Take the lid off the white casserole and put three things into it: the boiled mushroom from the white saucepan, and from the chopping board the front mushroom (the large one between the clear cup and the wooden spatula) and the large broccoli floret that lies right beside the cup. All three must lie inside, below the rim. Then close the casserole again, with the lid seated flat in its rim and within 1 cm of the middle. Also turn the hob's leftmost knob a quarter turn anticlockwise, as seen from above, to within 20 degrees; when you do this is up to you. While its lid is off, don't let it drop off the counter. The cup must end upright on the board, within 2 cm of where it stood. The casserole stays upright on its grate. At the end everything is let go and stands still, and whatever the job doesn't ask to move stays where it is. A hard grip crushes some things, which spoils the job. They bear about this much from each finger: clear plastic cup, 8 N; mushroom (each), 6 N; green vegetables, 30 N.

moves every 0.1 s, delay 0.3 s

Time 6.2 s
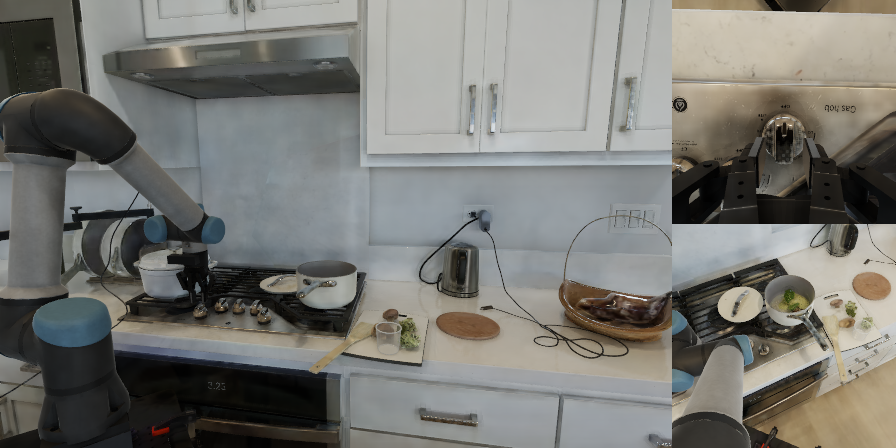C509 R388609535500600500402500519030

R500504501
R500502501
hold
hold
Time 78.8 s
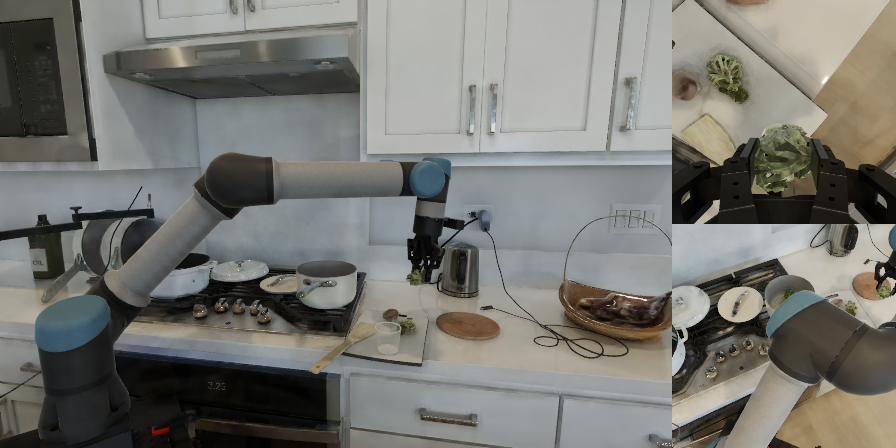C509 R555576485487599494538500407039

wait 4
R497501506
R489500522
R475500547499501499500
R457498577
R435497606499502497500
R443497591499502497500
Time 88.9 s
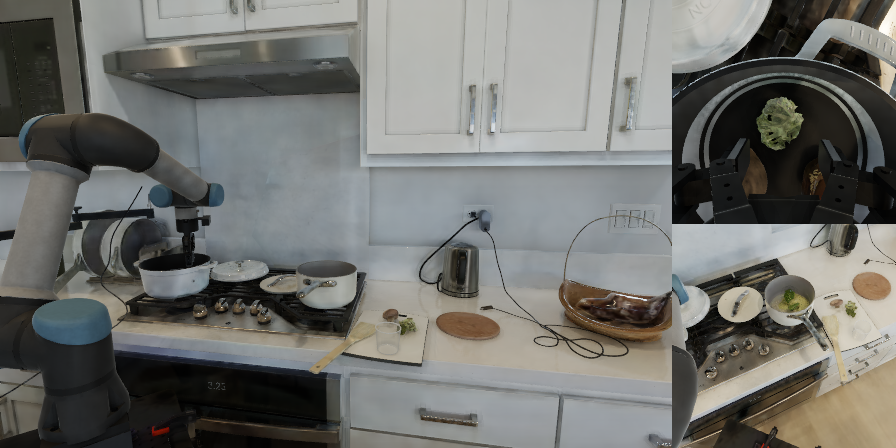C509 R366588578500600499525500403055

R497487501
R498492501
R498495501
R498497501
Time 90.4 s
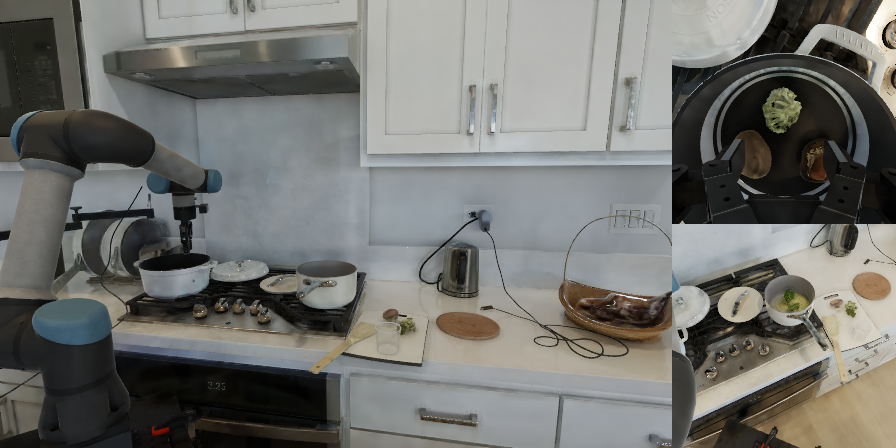C509 R365578579500600500525500403060

R561511572500472500500
R570515576500468500500
R576520575499466500500
R577523570499467500500
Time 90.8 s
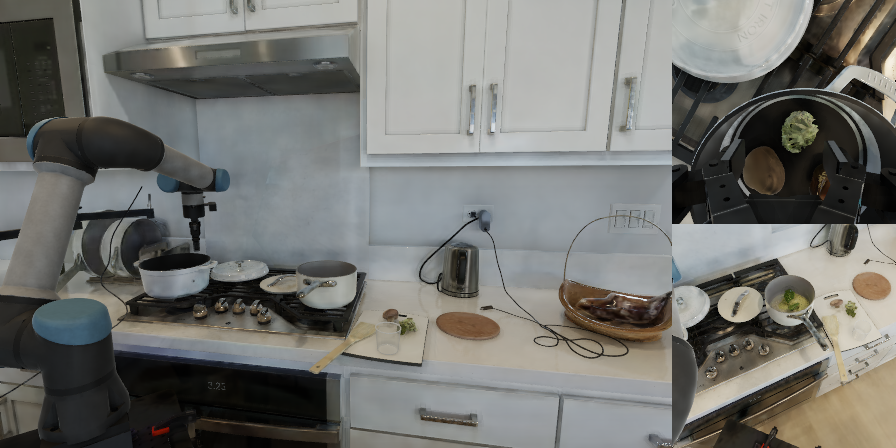C509 R372578589500600500537500407060

R573525561499469500500
R563524549499474500500
R549521535499480500500
R533516522499487500500
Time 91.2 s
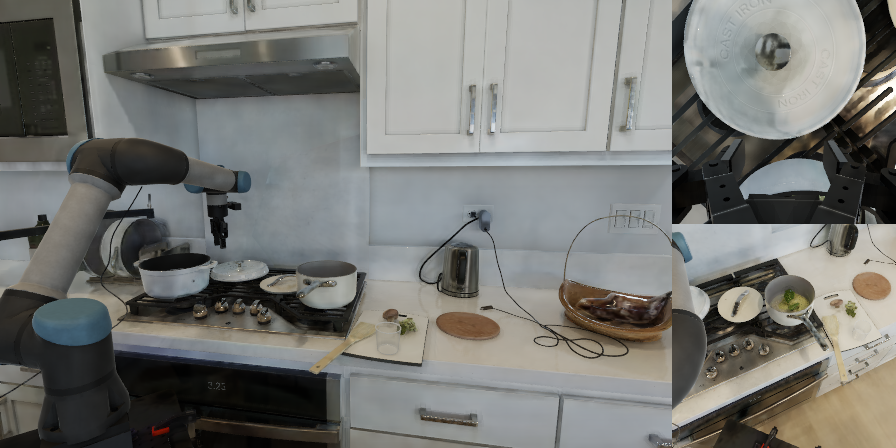C509 R388581607500600500561501420060

R521512512499492500500
R512509505499496500500
R507507502
R505506500
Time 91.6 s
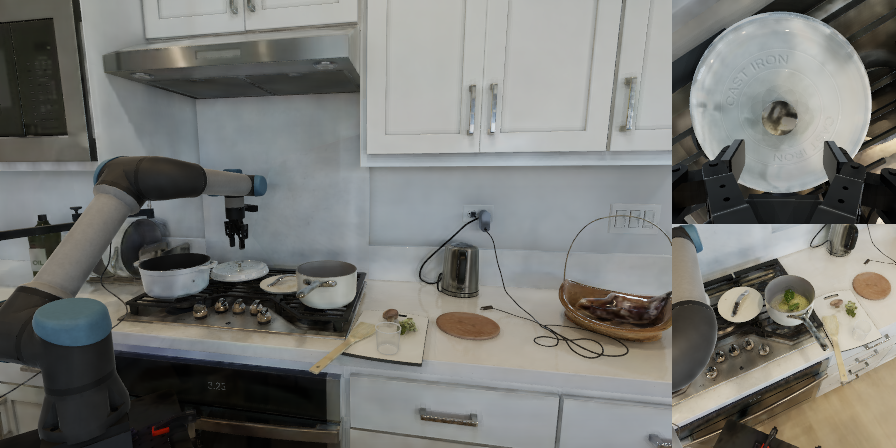C509 R400584617500600500574500433060

R504506500
R503506499
R502504499
R501503499
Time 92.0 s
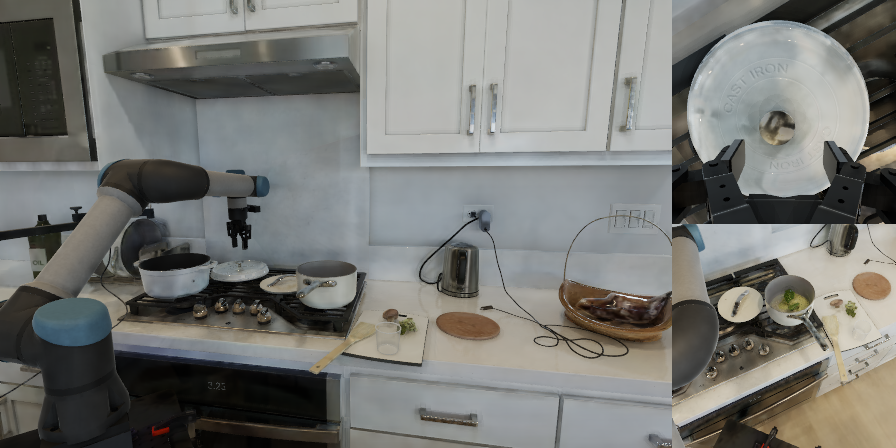C509 R402585618500600500576500435060

hold
hold
hold
hold
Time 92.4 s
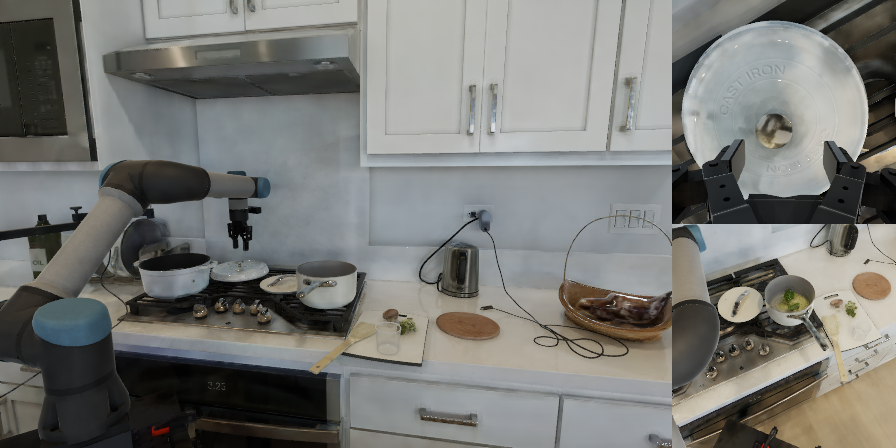C509 R403586618500600500576500435060

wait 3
R499498501
R499498501
R498504502
R497509503
R495515504
R495518503
R495521503
R495523503
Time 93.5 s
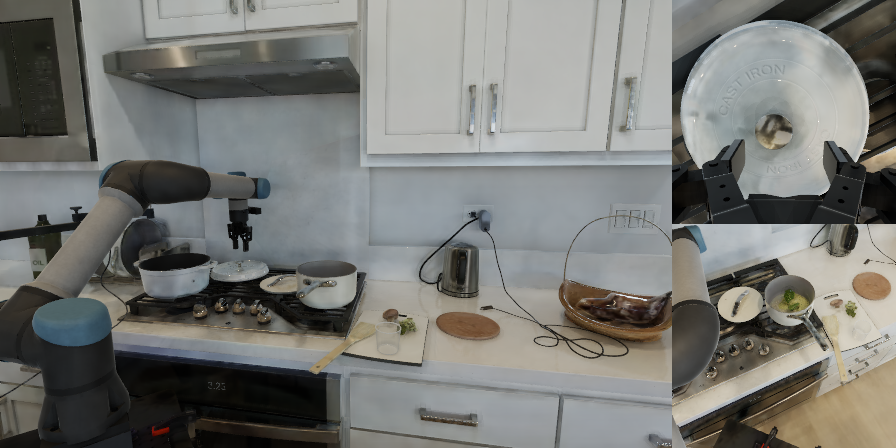C509 R402587618500600500576500435060

R495525503
R495524502
R496525502
R497526501
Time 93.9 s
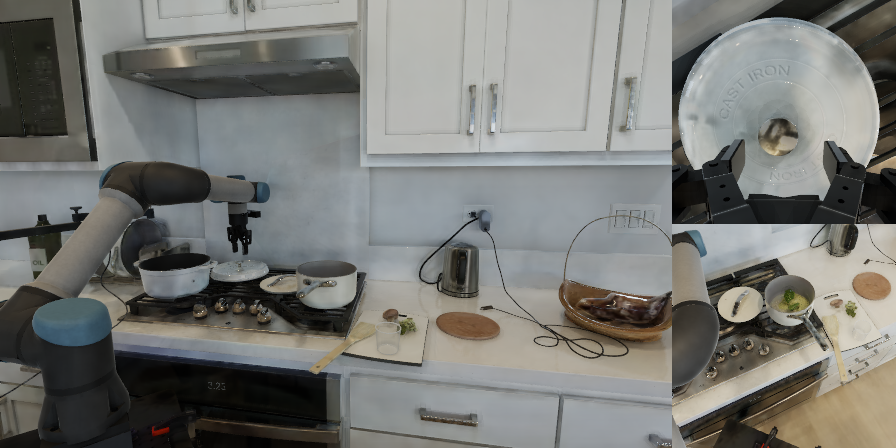C509 R402591619500600500576500435060

R498527501
R498524500
R498519500
R498513500
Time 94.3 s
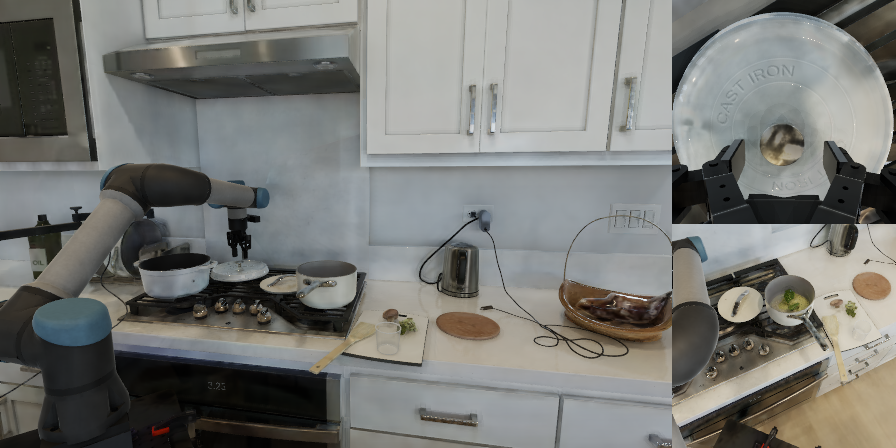C509 R401596619500600500576500435060

R499509500
R499506500
R499505500500500500460
R499505499500500500460
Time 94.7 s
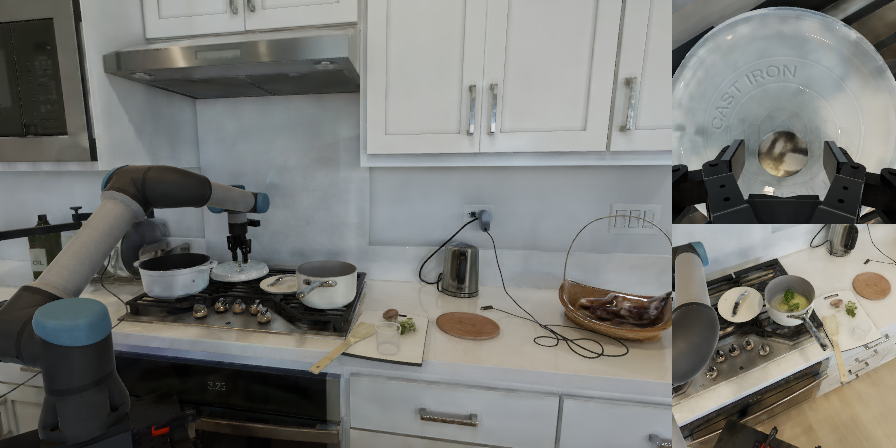C509 R401600619500600500576500435060

R499504499500500500460
R499503499
R499501500500500500460
R499499500500500500464
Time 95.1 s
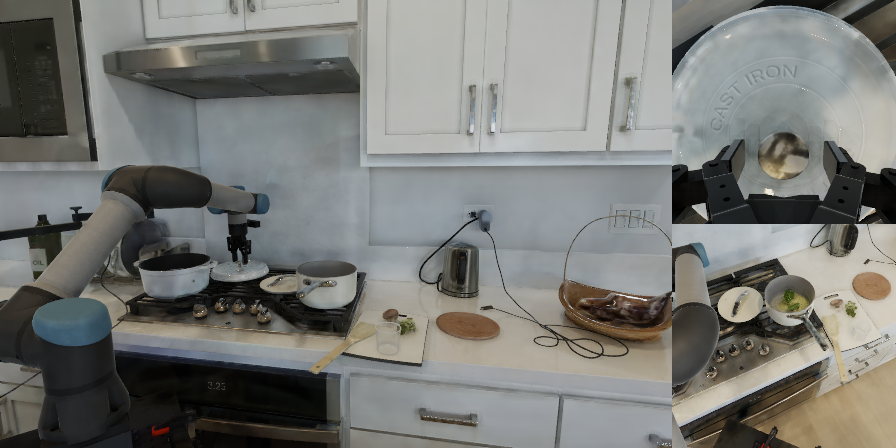C509 R401601619500600500576500435054

R499498499500500500464
R499498499500500500464
R499498499
R499498499
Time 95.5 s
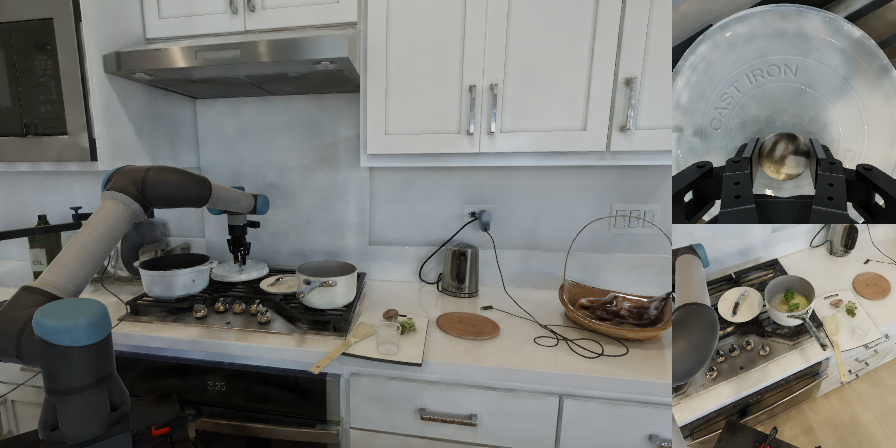C509 R400601619500600500576500435036

R499498499
R499498499
R499494499
R499490499
R499471499
R500452499
R500434501
R501420502
R501419502
R501421502
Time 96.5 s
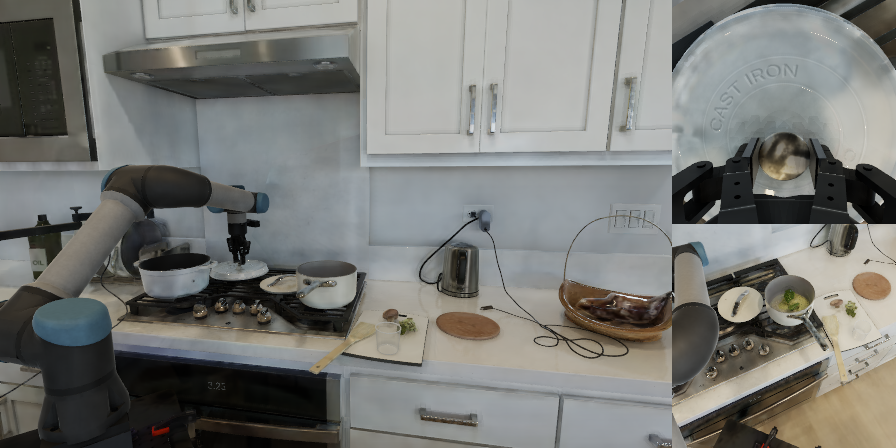C509 R400599619500600499576499435036

R501432502
R501442501
R500454501
R500463501
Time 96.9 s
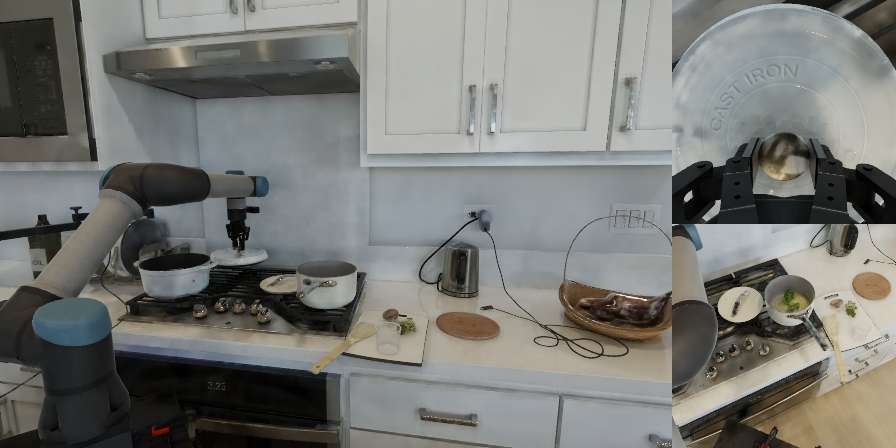C509 R400584619499600498576499435036

R500471501
R501476501
R501480501
R501482501
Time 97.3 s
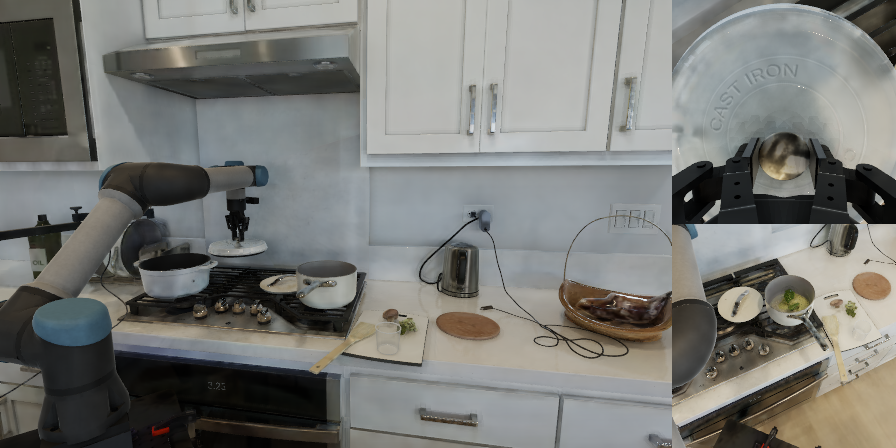C509 R400576619499600498576499435036

R501484501
R501488501
R500493501
R500497500
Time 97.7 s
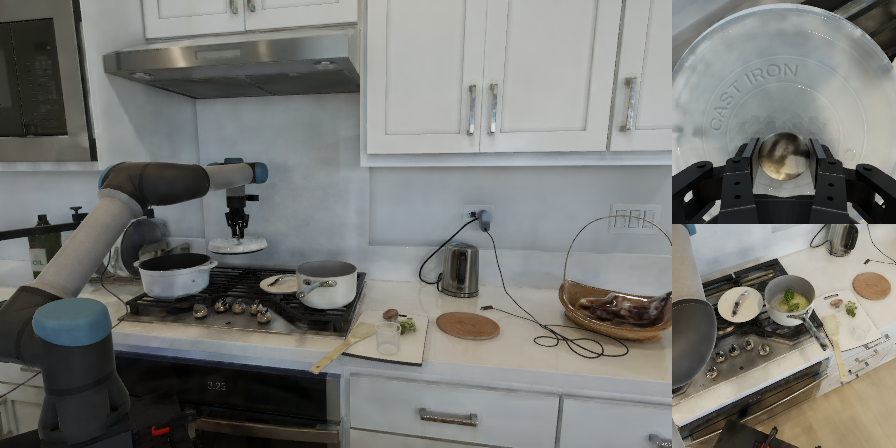C509 R400573619500600499576499435036

hold
R500503500
R500504500
R500505500
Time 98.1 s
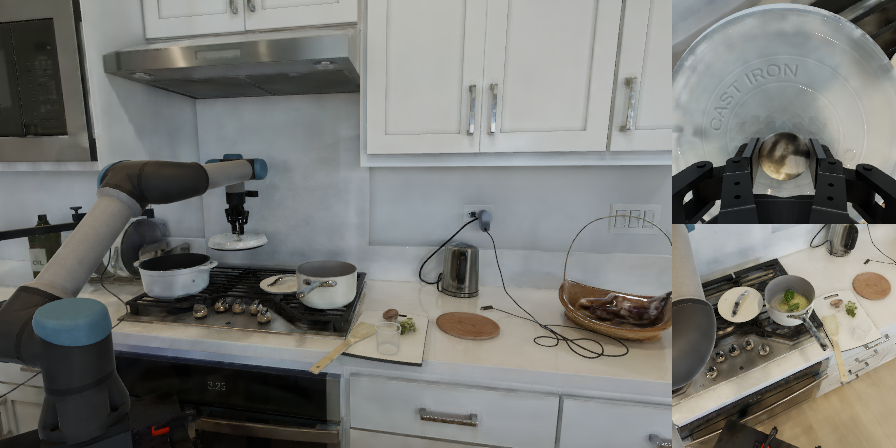C509 R400569619500600500576500435036

R500505500
R496504498499499500490
R485502492499497500490
R469499482499493500490
R449495470499490500490
R431493455500486500490
R418493440500483500490
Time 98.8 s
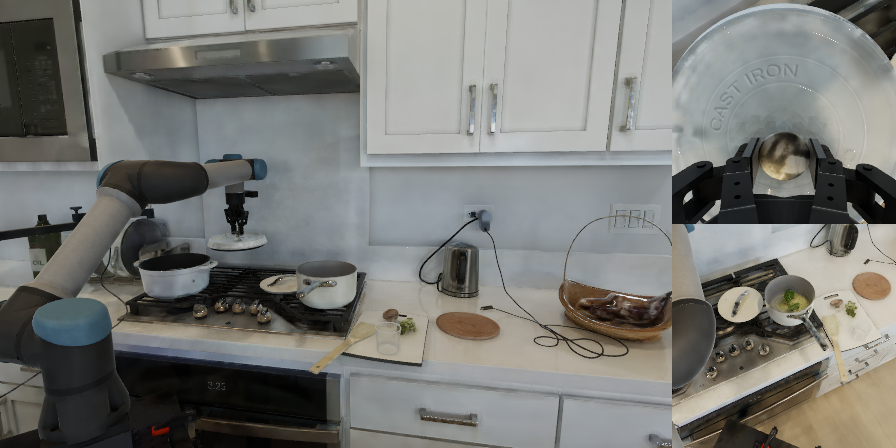C509 R399570619500600500576500435036

R410496426500481500490
R408499416500480500490
R412504410500481500490
R421507410501482500490
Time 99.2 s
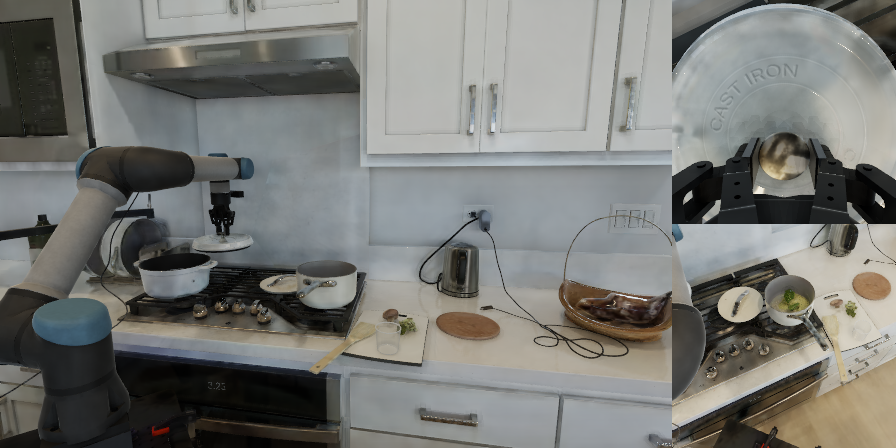C509 R385569609500600499582500443036

R435509419501485500490
R452508436501488500490
R469506457500492500490
R482503474500495500490
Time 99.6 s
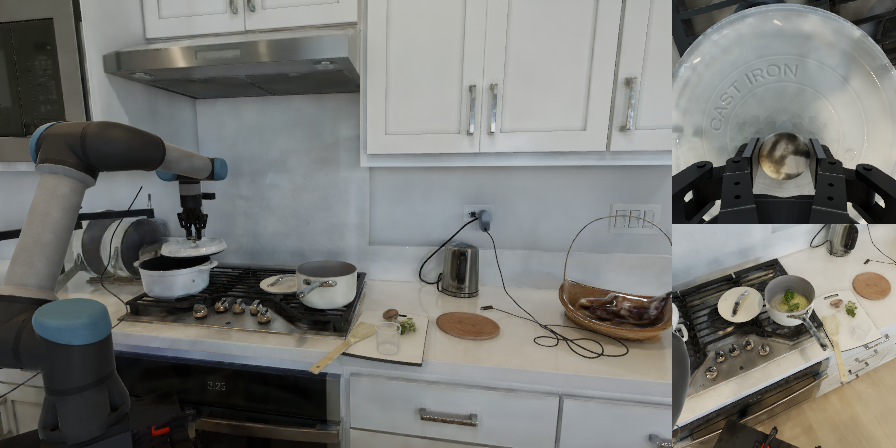C509 R364569589500600499590500457036

R490502487
R495500493
R497500497
R498500498
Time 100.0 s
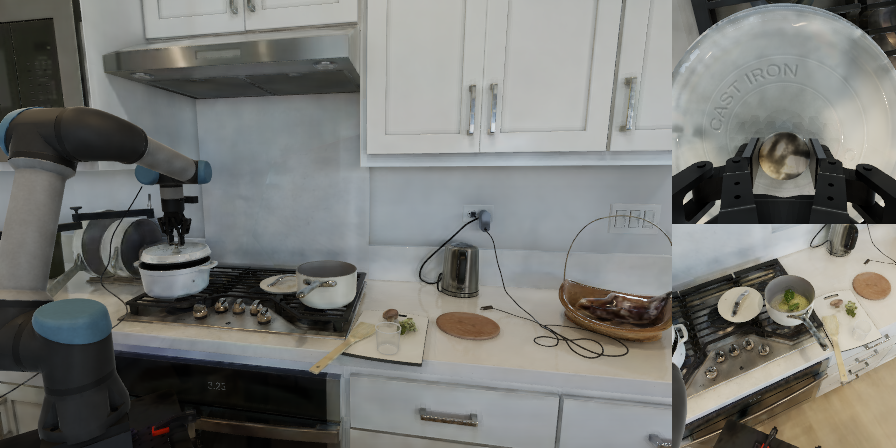C509 R355571576500600500593500464036

hold
hold
hold
hold
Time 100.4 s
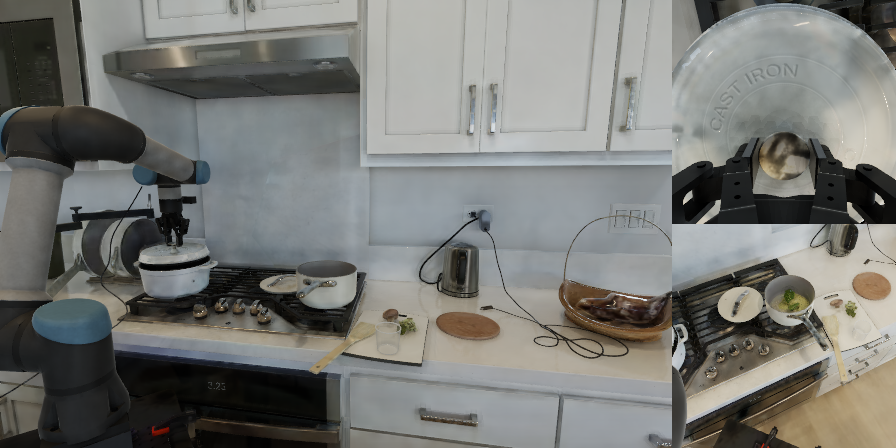C509 R354571575500600500594500465036

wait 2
R501501501
R501502501
R501503501
R501504501
R501505500
R501506500
R501507500
R501507500
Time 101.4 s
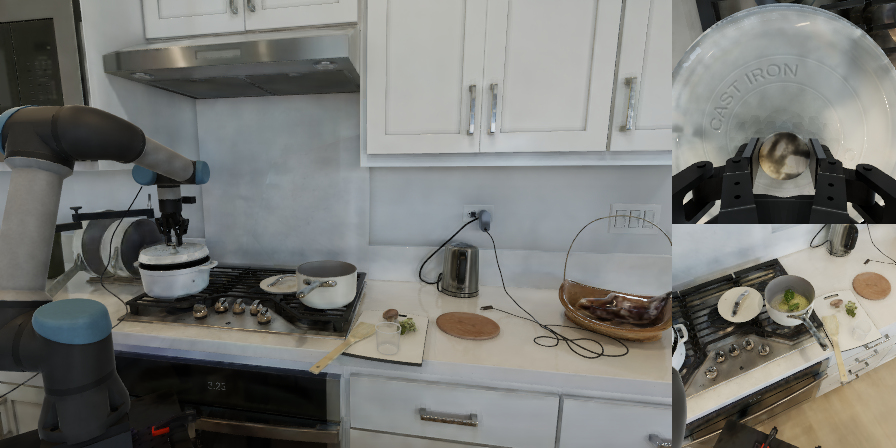C509 R354571575500600500594500465036

R501507500
R501507500
R501507500
R501507500
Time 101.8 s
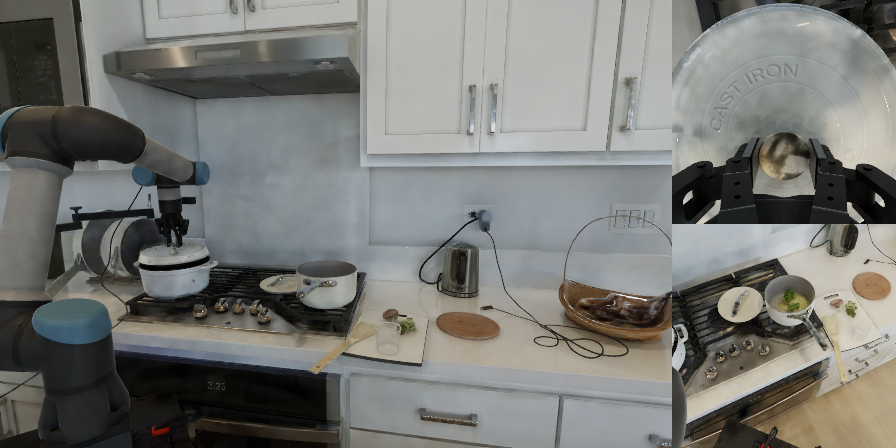C509 R354572575500600500594500465036

R501508500
R501508500
R501509500
R501509500
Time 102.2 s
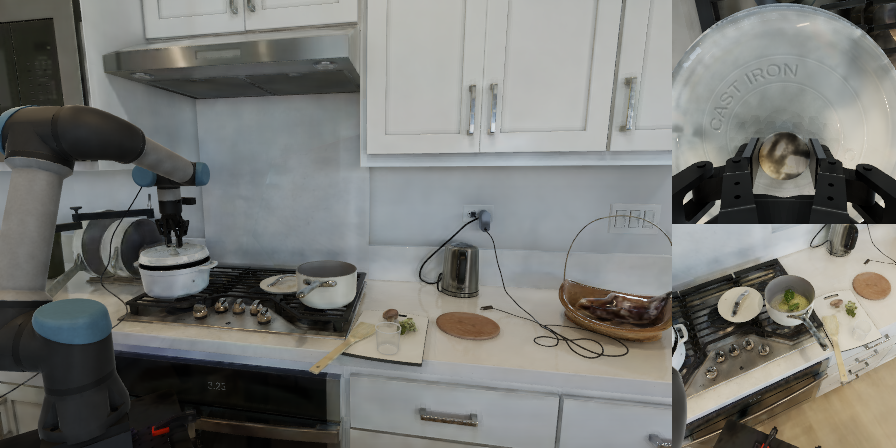C509 R354572575500600500594500465036

R501509500
R501509500
R501509500
R501508500
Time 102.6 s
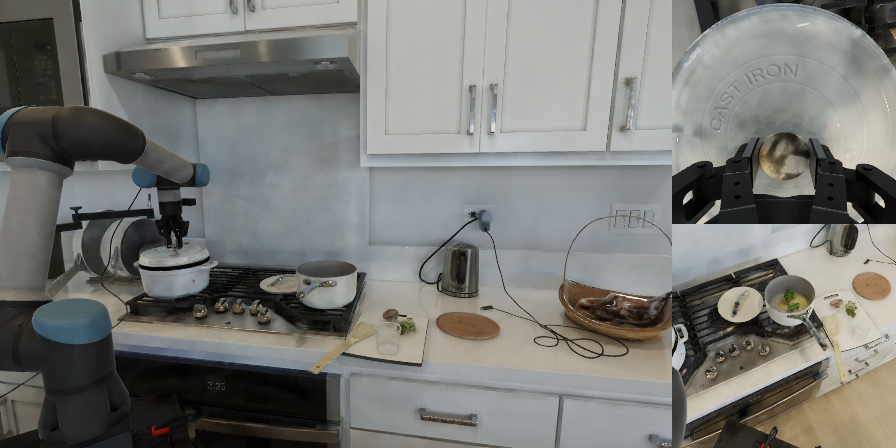C509 R354573575500600500594500465036

R501508500
R501508500
R501508500
R501509500
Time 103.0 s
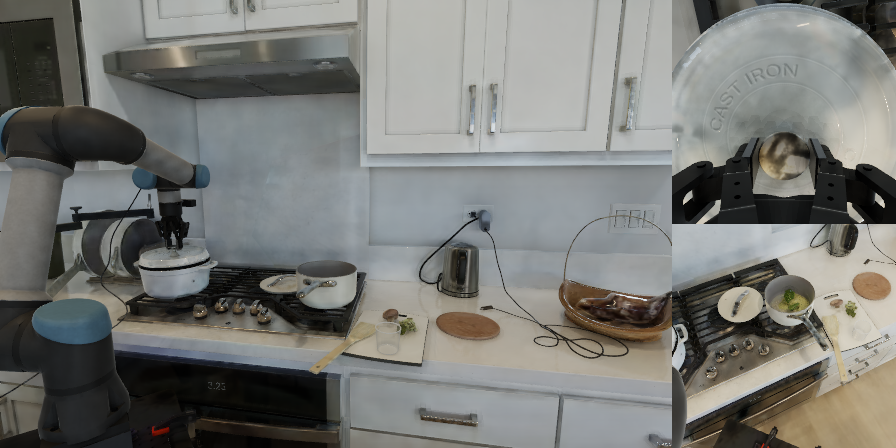C509 R354574575500600500594500465036

R501509500
R501509500
R501509500
R501509500
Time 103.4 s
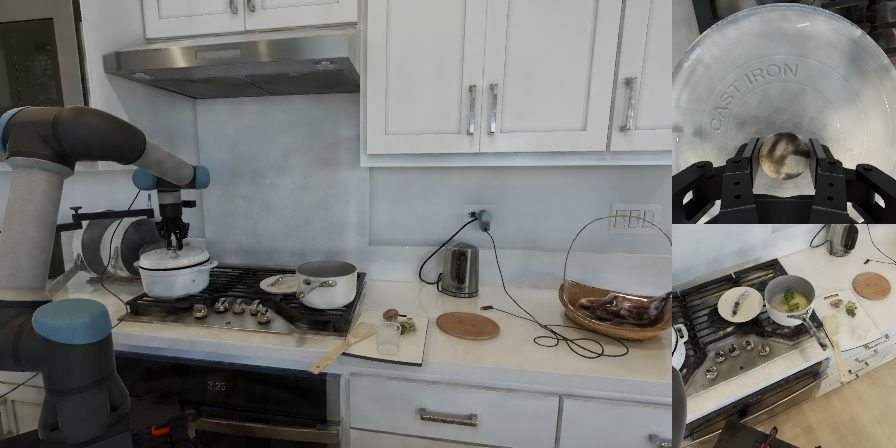C509 R354575575500600500594500465036

R501509500
R501508500
R501508500
R501508500
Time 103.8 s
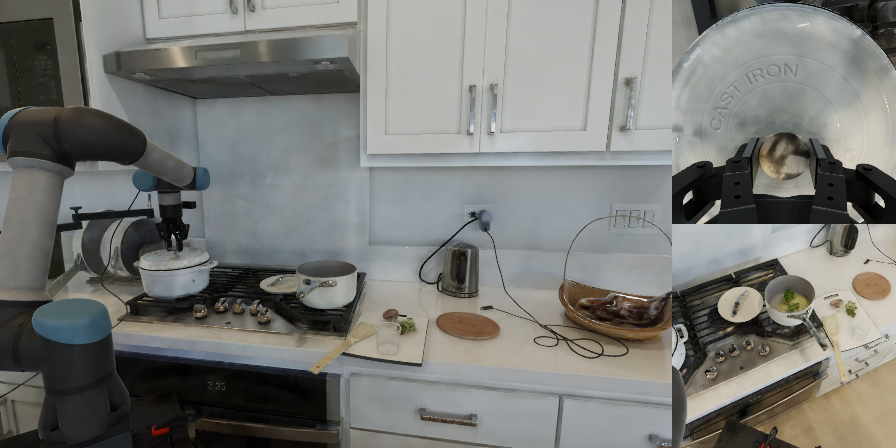C509 R354576575500600500594500465036

R500500500500500500490
hold
hold
hold
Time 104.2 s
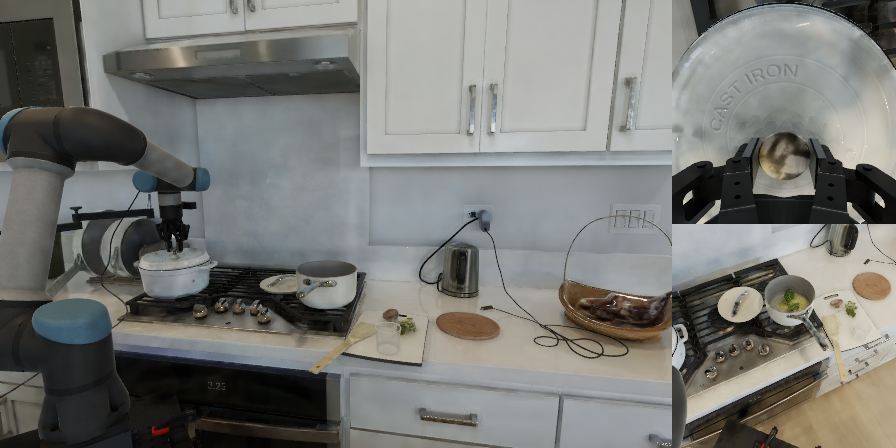C509 R354576576500600501594500465036

R500500500500500500524
R500500500500500500524
R500500500500500500524
R500500500500500500524
R500500500500500500521
R500501500500500500506
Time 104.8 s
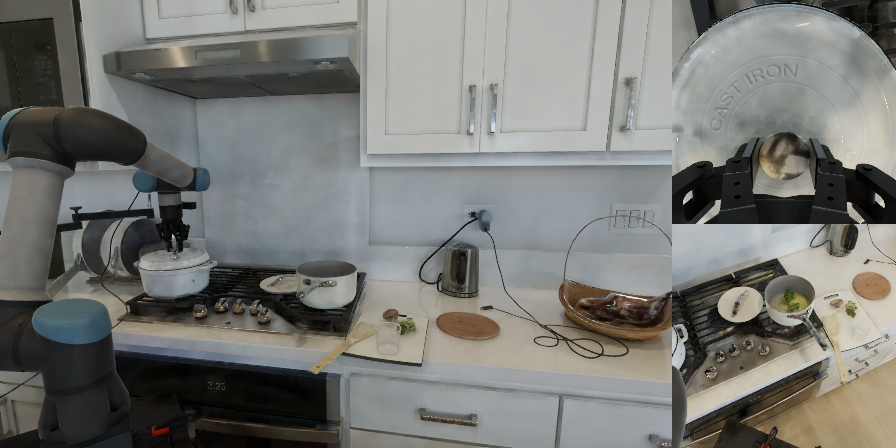C509 R354576576500600501594500465038

hold
hold
hold
hold
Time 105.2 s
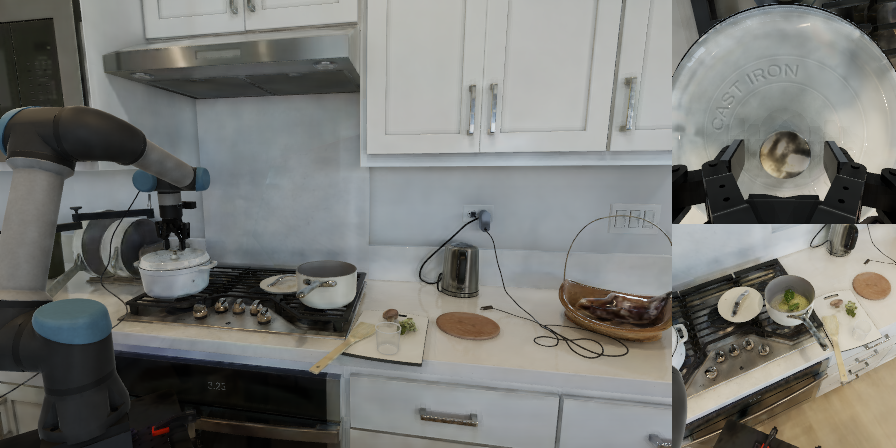C509 R354576576500600501594500465060

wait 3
R500497499
R500492499
R500472499
R500453500
R500442500
R500438500
R500446500
R500455500
R500467500
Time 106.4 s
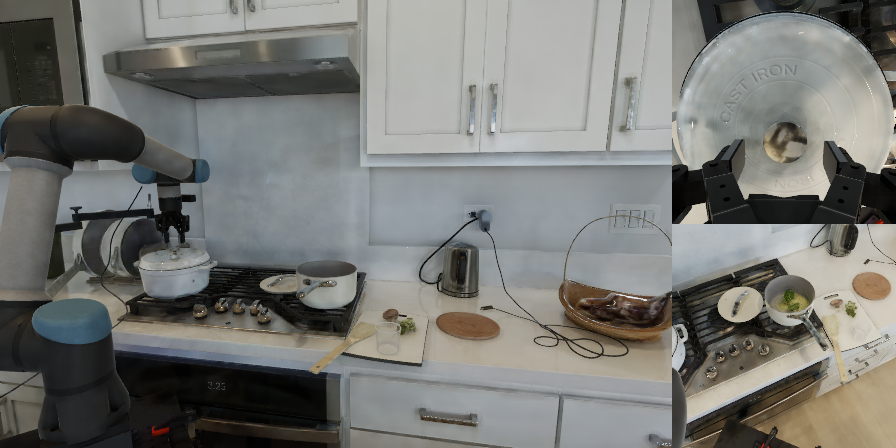C509 R354568576500600501594500465060

R500476500
R500484500
R500489500
R500493500
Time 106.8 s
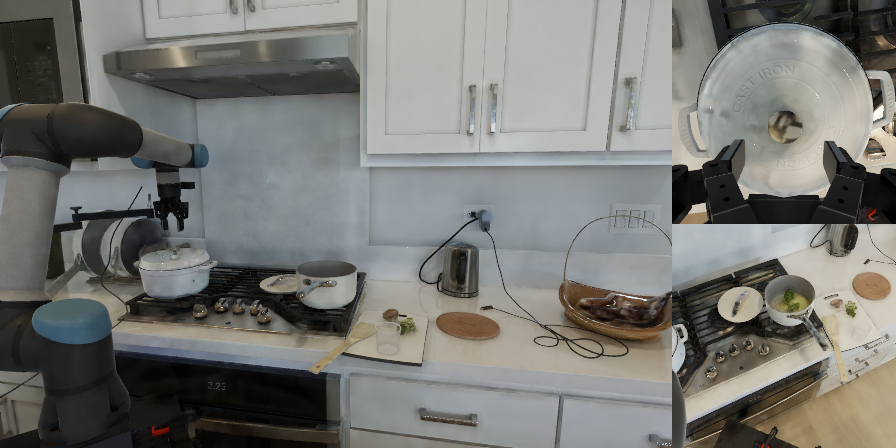C509 R354556576500600501594500465060

R500495500
R500496500
R500497500
hold
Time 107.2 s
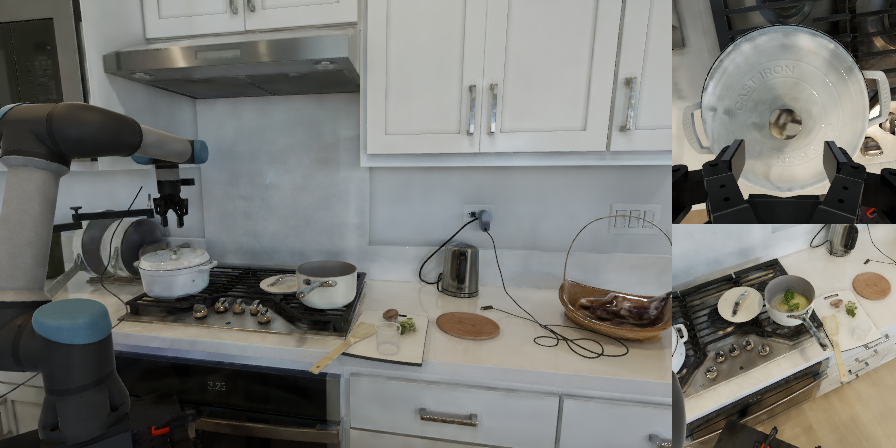C509 R354555576500600501594500465060

hold
hold
hold
hold
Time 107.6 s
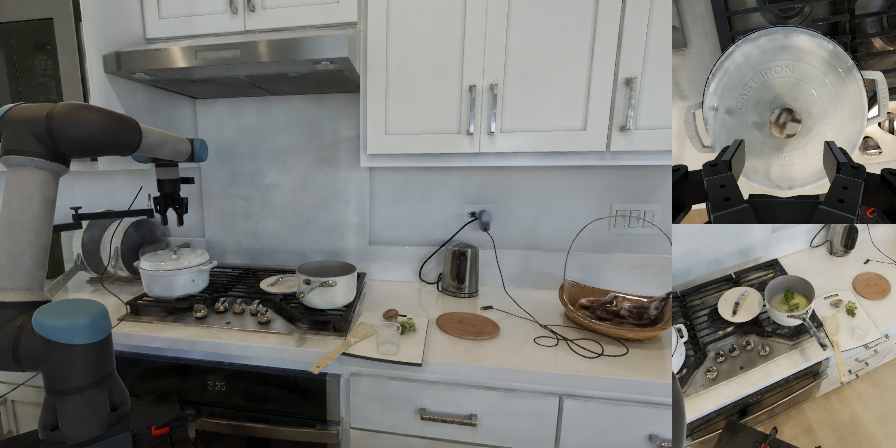C509 R354553576500600501594500465060

hold
hold
hold
hold
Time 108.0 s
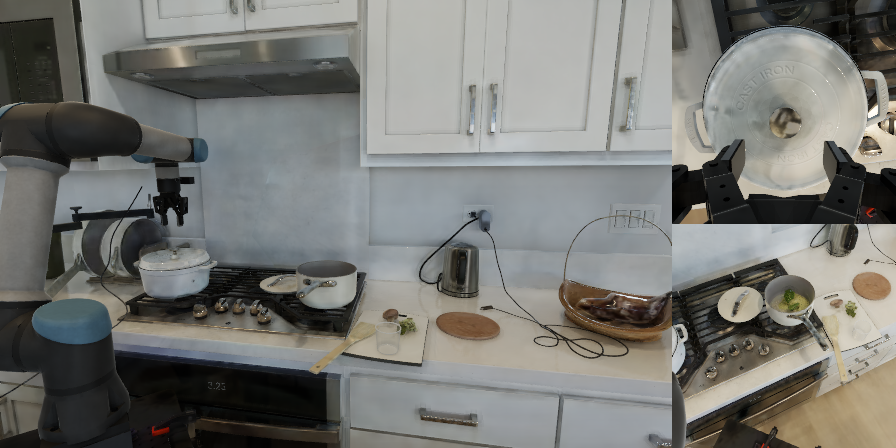C509 R354553576500600501594500465060

hold
hold
hold
hold
